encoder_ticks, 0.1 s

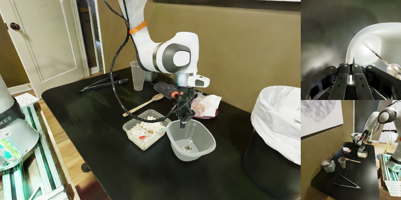R joints -7 36 -14 -118 -17 151 17, 524 -242 76, -11 -24 -96, -36 -89 27, 4. Camera 106 -499 496, 56 62 -55, 76 -64 6
1967,2456,1889,701,1859,3765,2242,4

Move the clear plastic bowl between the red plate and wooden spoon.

1974,2428,1903,767,1872,3675,2234,0
